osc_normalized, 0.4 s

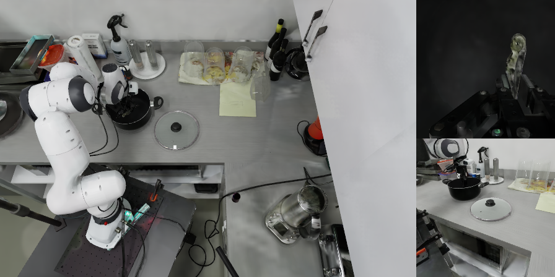R 526 217 59, 0 -1 -100, 30 95 -1, 19. Camera -99 -479 1332, 43 16 -89, 35 -94 0

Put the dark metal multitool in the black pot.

[-0.001, 0.005, -0.078, 0.000, 0.000, 0.000, 0.99]
